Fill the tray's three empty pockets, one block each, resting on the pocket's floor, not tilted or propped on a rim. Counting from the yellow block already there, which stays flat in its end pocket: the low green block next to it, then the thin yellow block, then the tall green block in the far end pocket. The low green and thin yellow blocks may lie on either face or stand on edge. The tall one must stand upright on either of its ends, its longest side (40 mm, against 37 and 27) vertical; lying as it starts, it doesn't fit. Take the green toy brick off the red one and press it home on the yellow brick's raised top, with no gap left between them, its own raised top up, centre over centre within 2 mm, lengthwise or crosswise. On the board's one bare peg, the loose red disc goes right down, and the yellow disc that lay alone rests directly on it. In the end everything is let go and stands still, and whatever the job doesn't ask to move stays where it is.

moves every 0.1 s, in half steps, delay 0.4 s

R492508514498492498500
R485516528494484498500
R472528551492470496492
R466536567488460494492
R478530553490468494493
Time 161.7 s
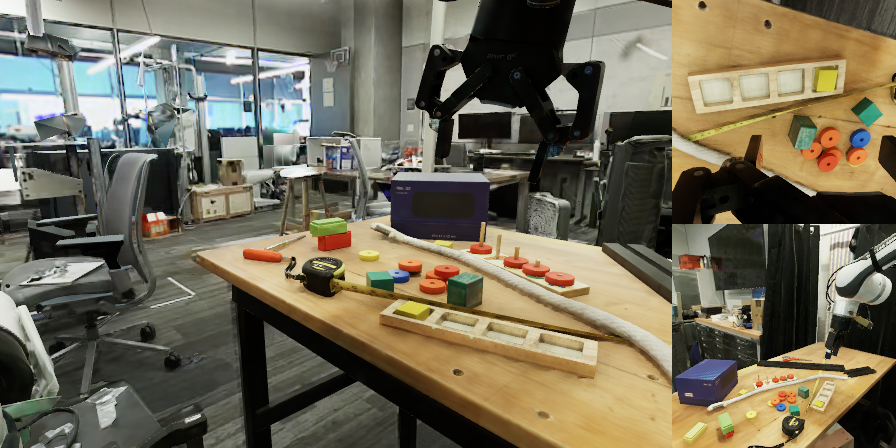C512 R531509357492597523420479556082e437409286

R480532557490464490495
R482532561490460488494
R491522548492468490495
R488524556492466490495
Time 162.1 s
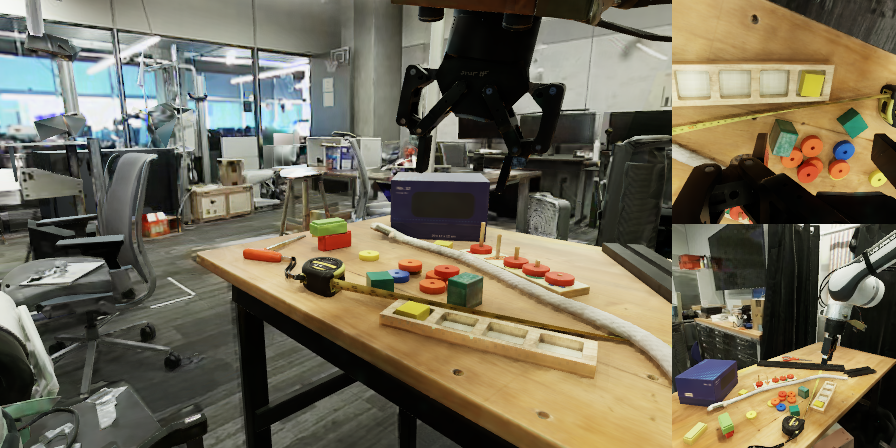C512 R525514365489598518413482545074e439408289

R486526562492462488495
R494520550494470490500
R488524558494466488495
R486528564492460488495
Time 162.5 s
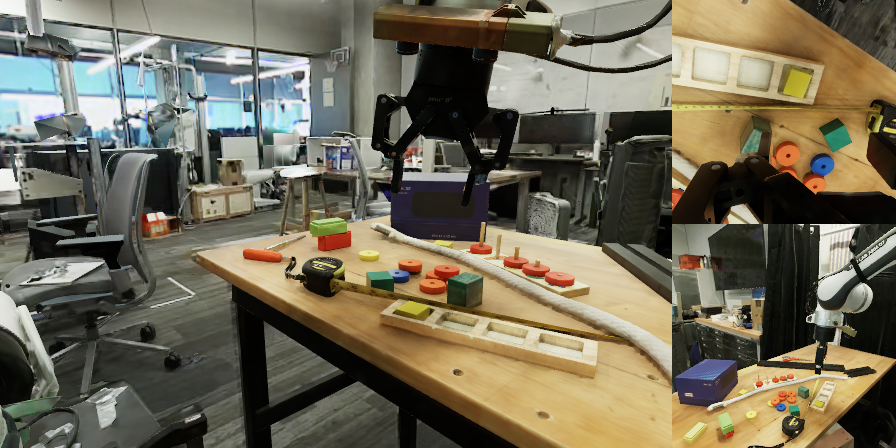C512 R520518372489599512406486531067e441408293

R482532573492456486491
R480534575492458486495
R486530566494464488500
R496530552496470490500
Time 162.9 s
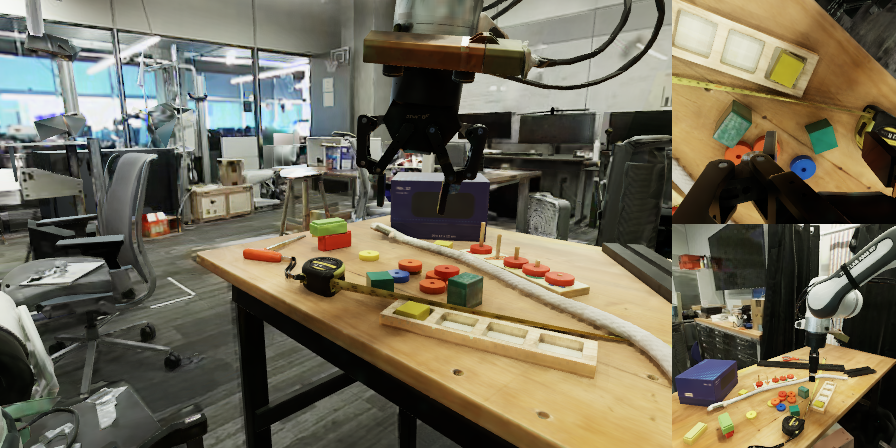C512 R516522379492599507402491515058e444408298

R503528540498478492500
R507526530500482494500
R507522526500486494500
R507516524500488494500
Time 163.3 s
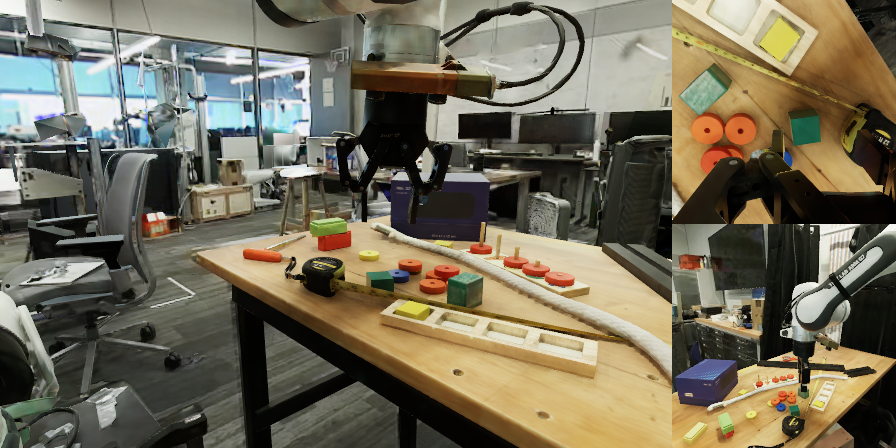C512 R511528389496600501400496497053e446408304

R505514524500488494500
R505512524500488494500
R505512522500488494500
R505512522500490496500
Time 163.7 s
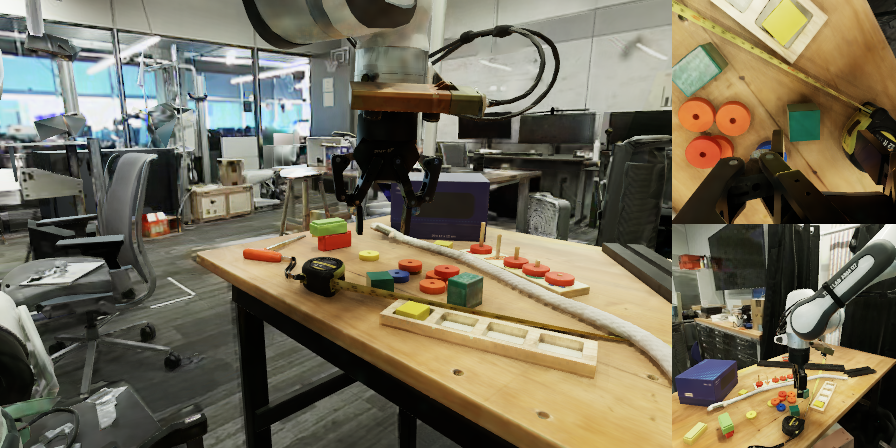C512 R510532391497600500400497491053e448409308

R507508518500492496500
R508502516502494496500
R510498516502494496500
R510496514502496496500
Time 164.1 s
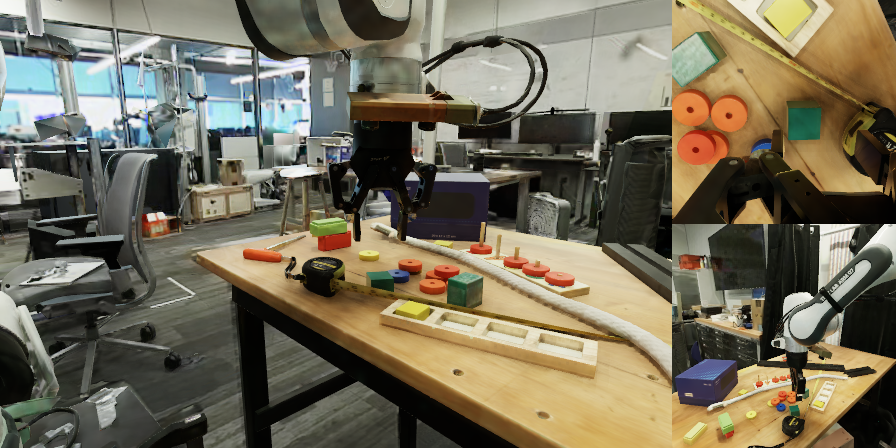C512 R509534393498600500401498487053e449409310

R508496514
R508496512
R506496510
R504498508
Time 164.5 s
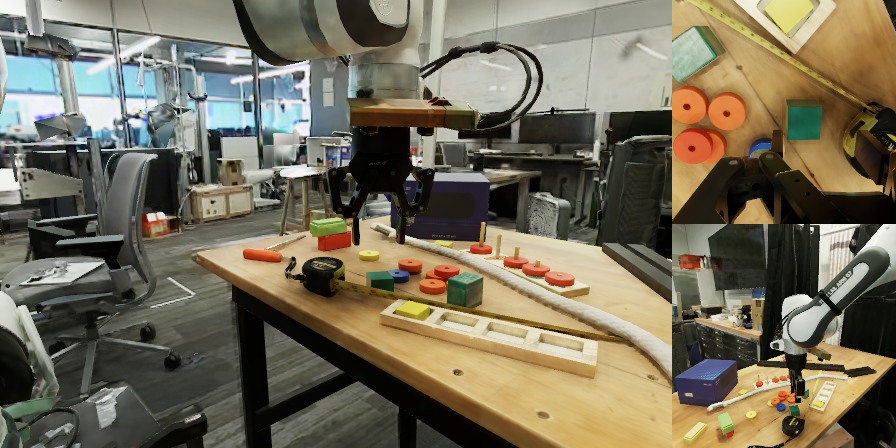C512 R509535393499600500401499486053e449410310

R504500504
hold
hold
hold
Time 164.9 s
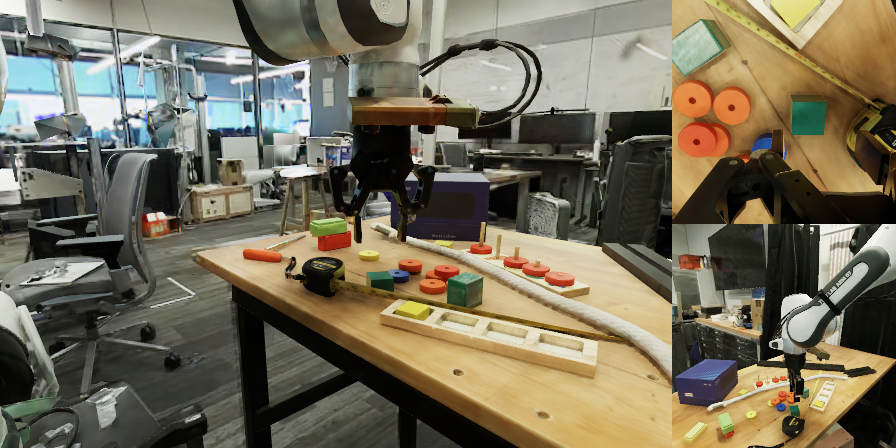C512 R510535394500600500401500485053e449410311

hold
hold
R500520498
R500538498
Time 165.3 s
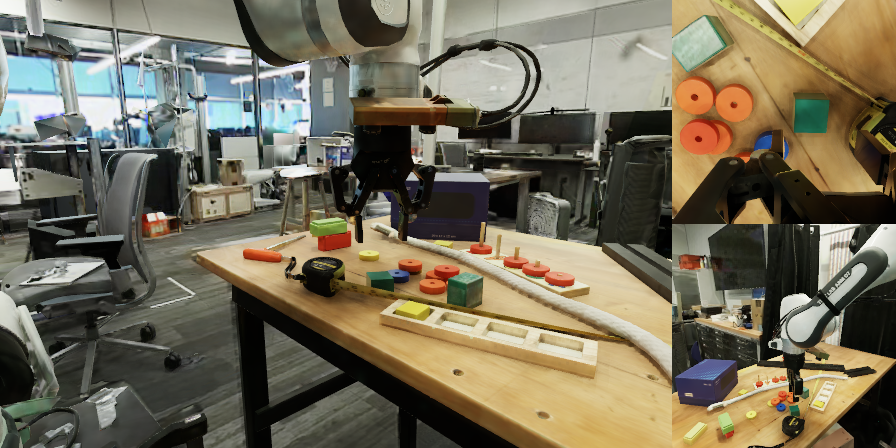C512 R511535395500600500401500485053e450410312

R498550498
R496544496
R494540494
R494534494
R494530494
R492526494
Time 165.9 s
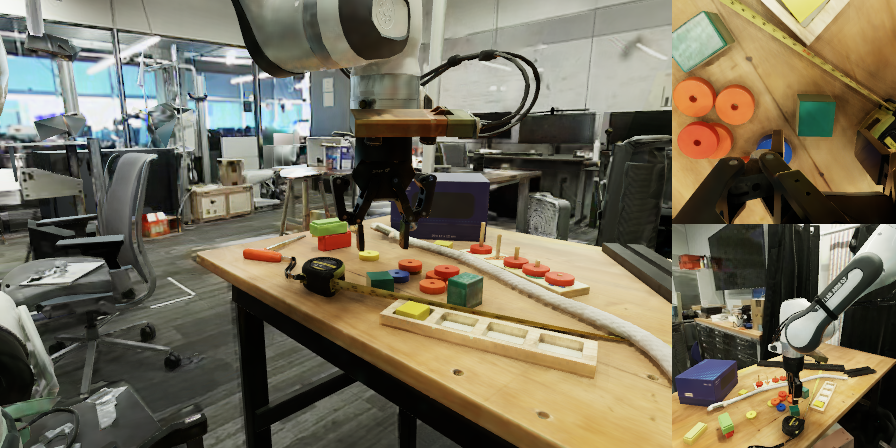C512 R511539395501600500401501484053e451410314

R492524494
R492522494
R490522494
R490520494
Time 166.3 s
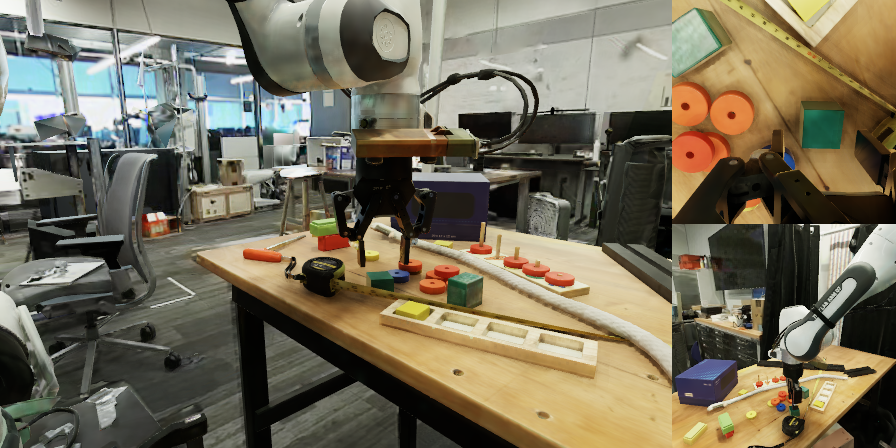C512 R511544395501600500401501484053e453411317

R490516494
R490510494
R490506494
R490502494
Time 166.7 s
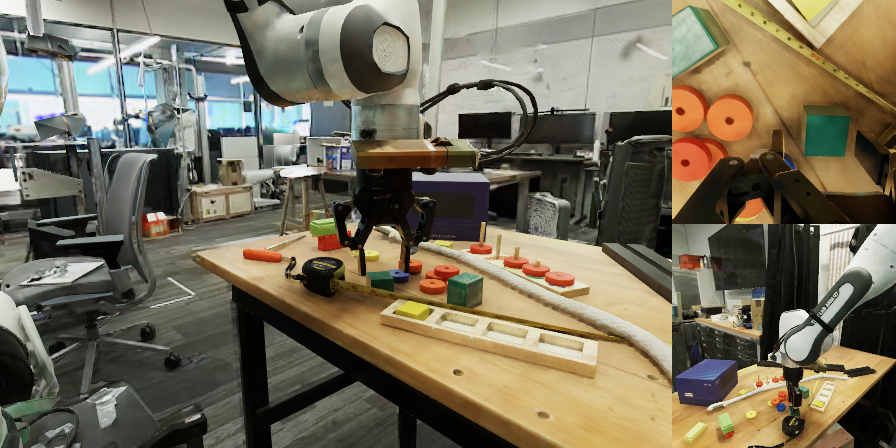C512 R512547395501600499401501484053e454412319

R490502494
R490500494
R492498496
R494496498
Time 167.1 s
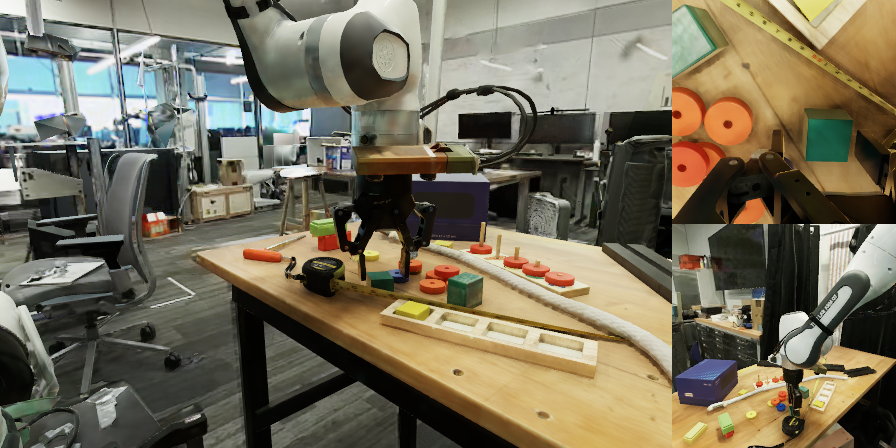C512 R512548395501600499401501484053e455412319

R496494498
R496494498
R496494498
R498496498
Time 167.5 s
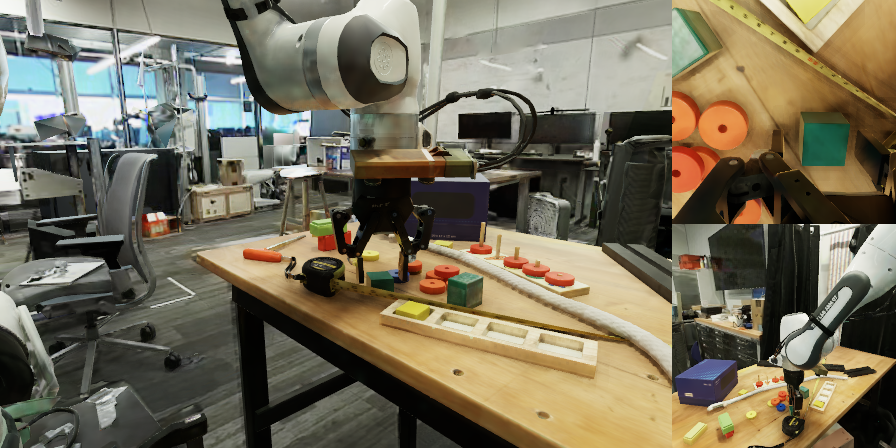C512 R511549395500600500401500485053e454412319

hold
hold
hold
hold
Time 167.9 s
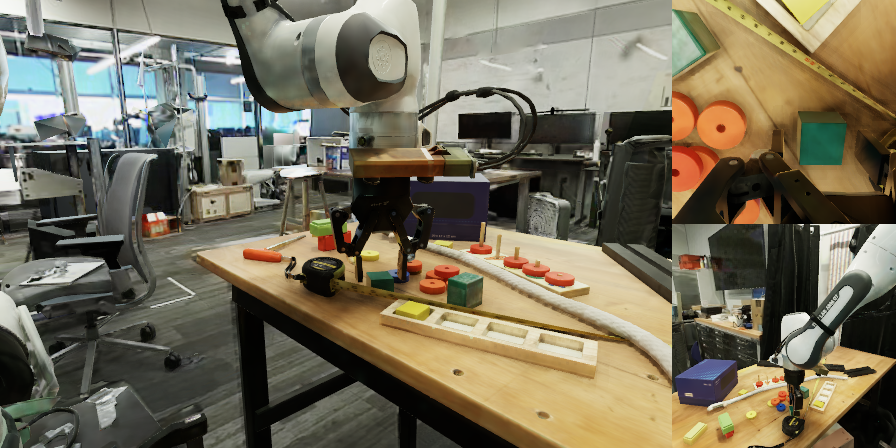C512 R510548395500600500401500485053e454412319

R500502502500500500460
R500502502500500500460
R500502502500500500460
R500502500500502500460
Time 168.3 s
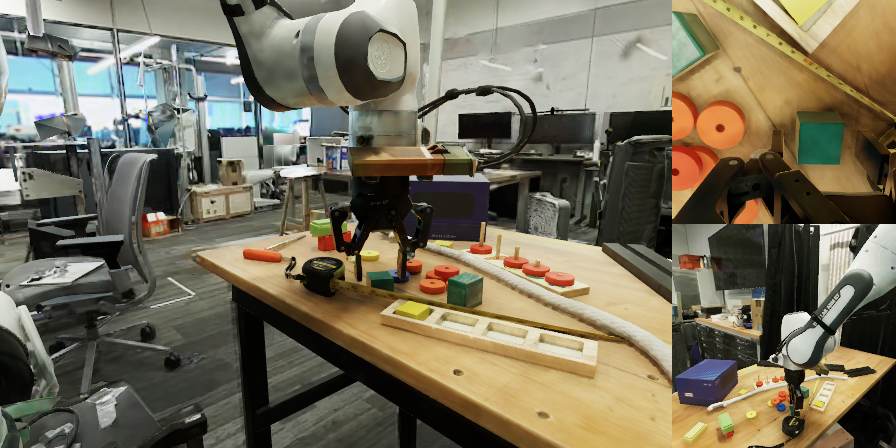C512 R510548394500600500401500485053e454412318

R502502500500502500466
R502502500500502500470
R502502500500500500470
R502502500500500500470
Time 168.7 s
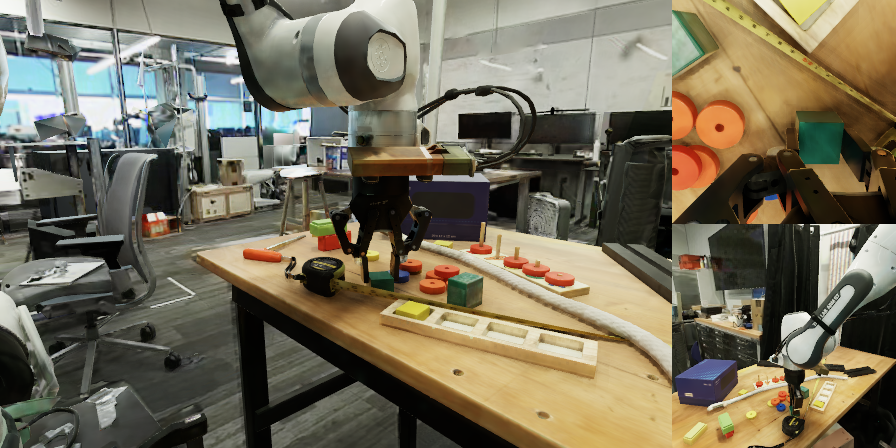C512 R510548395500600500401500485031e454412318

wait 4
R502474500
R502446500
R508406488498492500490
R515374474498482502490
R526384451498466500490
R538408433498456500490
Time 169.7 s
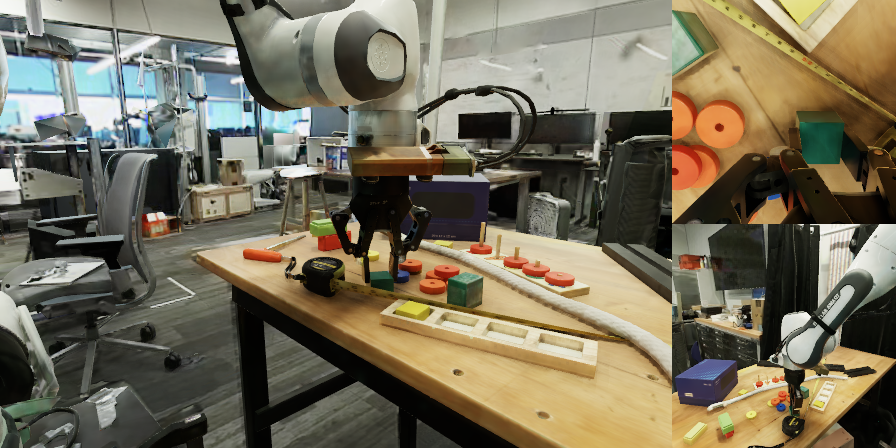C512 R510547395500600501401501485031e453411316

R541446419496450500490
R543474415494448498490
R539490413494446498490
R537494415494444498490
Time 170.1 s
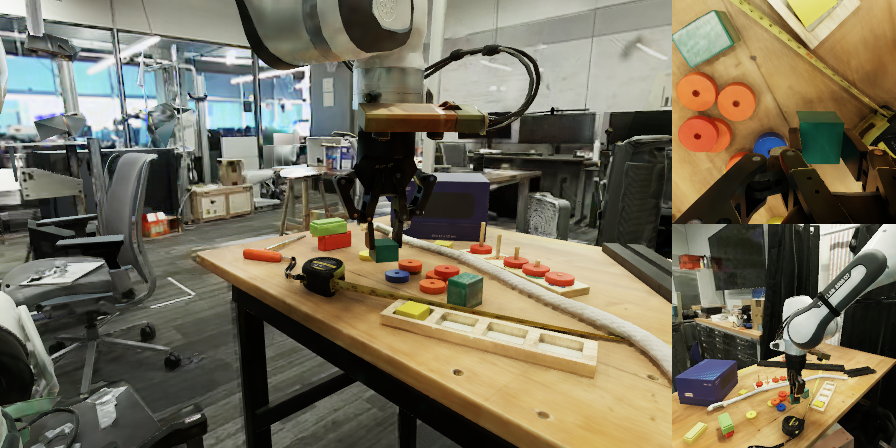C512 R513533392500600503404501472031e449409309

R535492415494444498490
R535490415494444498490
R535494415494444500490
R533498419496448500490
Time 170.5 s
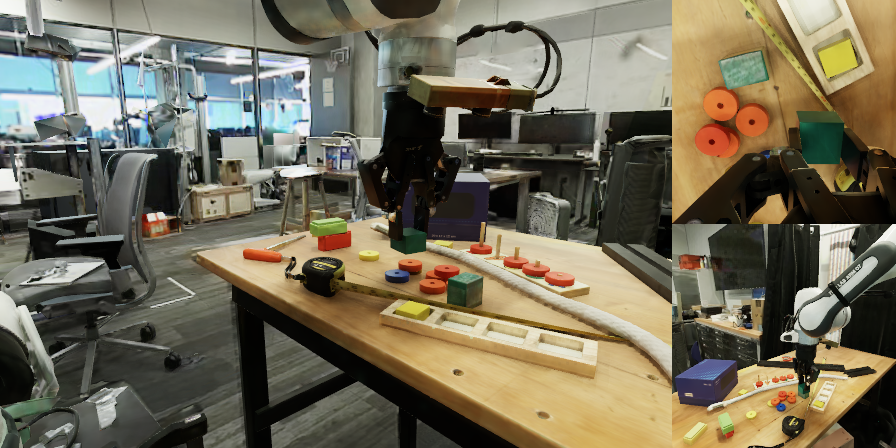C512 R520531382500600503415501448031e448409304

R524498435496460500490
R516510451496472500490
R509518466496480498490
R509524474496484498490
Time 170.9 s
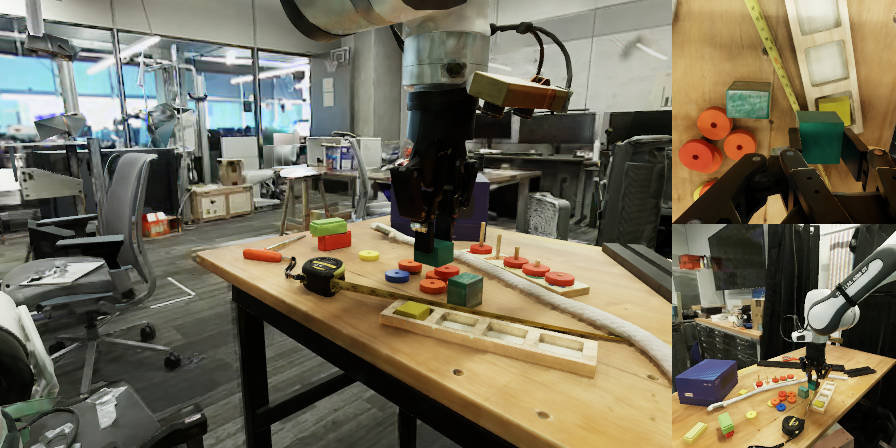C512 R526531372500600502432501427031e448409301

R511526478496486496490
R515524480496490496490
R517522481496492496490
R517520481496492498490
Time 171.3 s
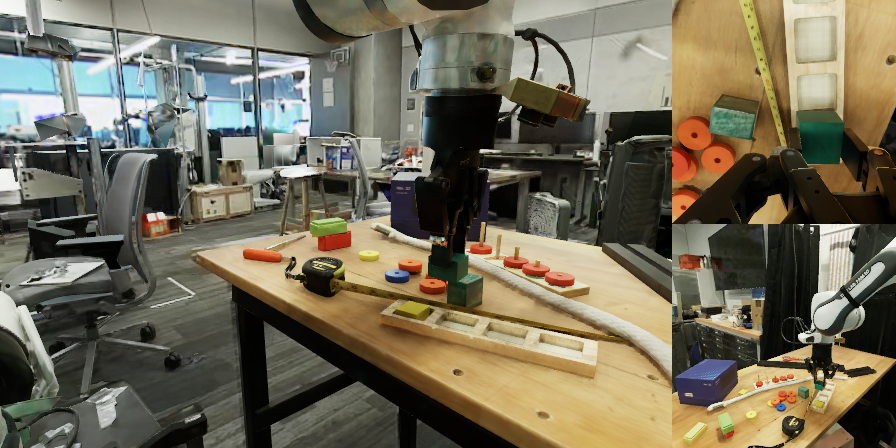C512 R527534367498600502441500419031e449409300

R517520481498492498490
R517520483498492498490
R516516486498494498490
R514510490
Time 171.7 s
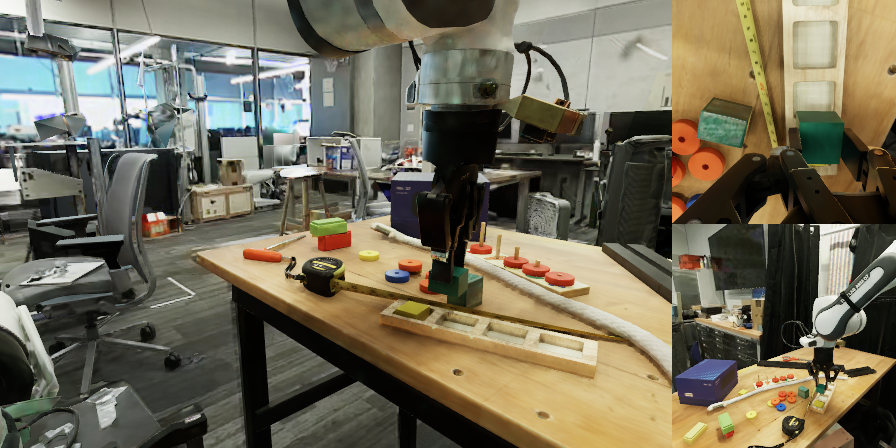C512 R527537366498600501444500417031e450409301

R512504492
R512502492
R512500494
R512500494
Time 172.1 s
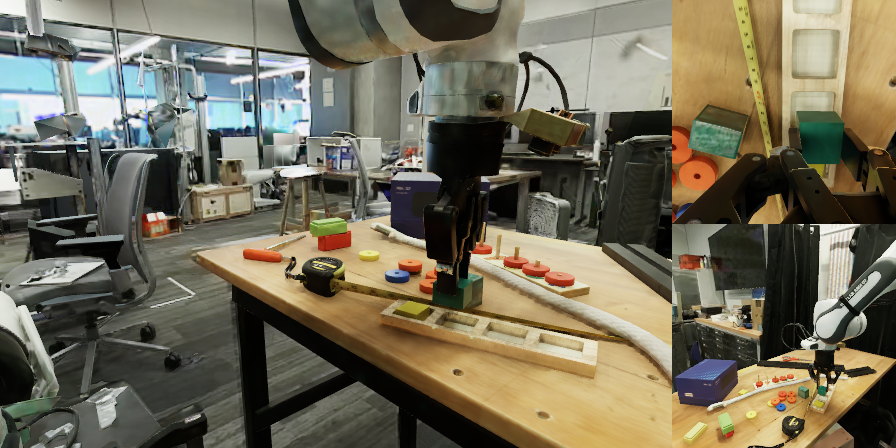C512 R528540364499600501447500415031e451409302

R510500494
R508500494
R506500496
R506500498
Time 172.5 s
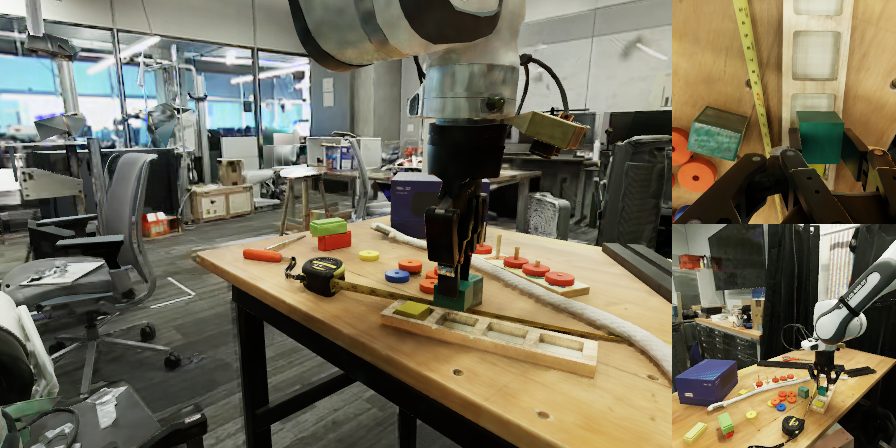C512 R528540364499600501447500415031e451409303

R504498500
hold
hold
hold
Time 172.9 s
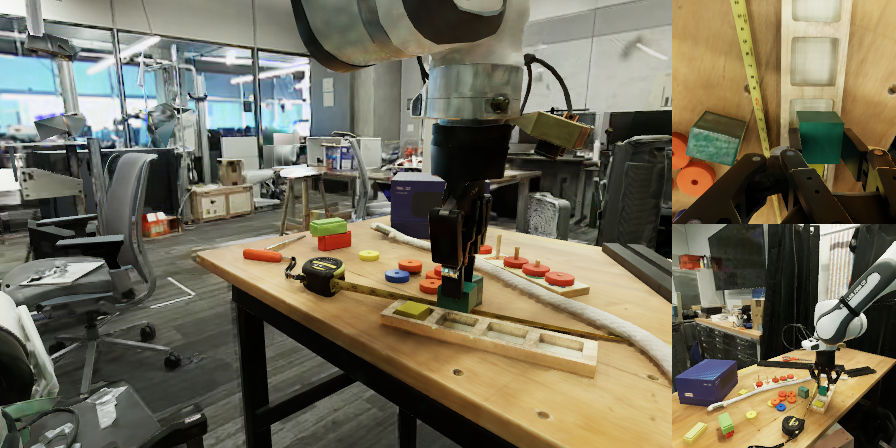C512 R529540363499600501447500415031e451409303

hold
hold
hold
hold
hold
